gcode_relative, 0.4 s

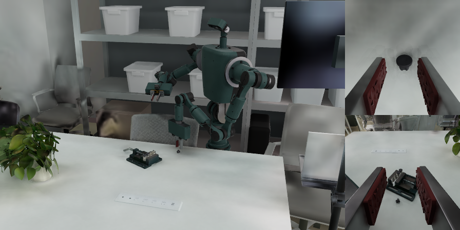R 397 -62 283, 49 82 -30, 86 -52 0, 25. L 308 106 41, -1 0 -100, -32 95 1, 28. Camera 939 1742 870, -32 -88 -34, -94 34 0

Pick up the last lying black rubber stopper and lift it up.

T1 G91 G1 X0.0 Y0.0 Z0.0 A0.0 B0.0 C0.0 S25.7
T2 G91 G1 X0.2 Y0.5 Z-17.9 A0.1 B0.0 C0.1 S27.1
